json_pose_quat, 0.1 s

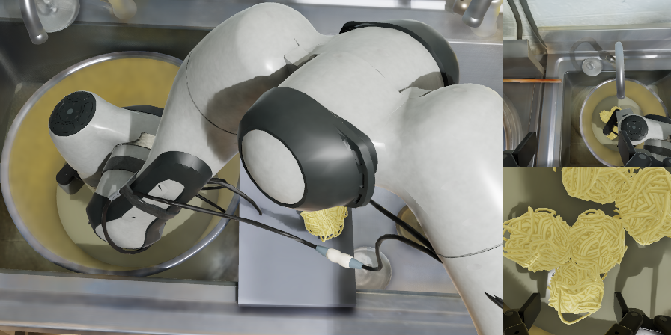R 330 162 -192, -8 -17 -98, 81 -58 3, 83. L 350 355 385, 46 0 -89, -3 -100 -2, 90. Camera -39 -14 950, 38 1 -92, 3 -100 0
{"right": {"position": [0.330, 0.162, -0.192], "rotation": [0.057, 0.886, 0.453, -0.076], "gripper": 0.083}, "left": {"position": [0.350, 0.355, 0.385], "rotation": [0.004, -0.971, 0.019, -0.239], "gripper": 0.090}}

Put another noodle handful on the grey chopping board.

{"right": {"position": [0.337, 0.173, -0.206], "rotation": [0.057, 0.884, 0.460, -0.060]}}
